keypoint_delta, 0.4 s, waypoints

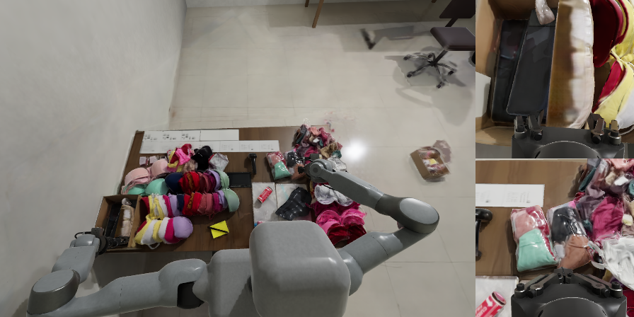R 357 1104 508, -1 91 42, 100 0 4, 0. L -650 1185 137, -3 97 26, 100 2 4, 69. Camera 1326, -1 88 47, 100 1 0

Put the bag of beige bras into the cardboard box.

R500500500 L499484496504502500495501499
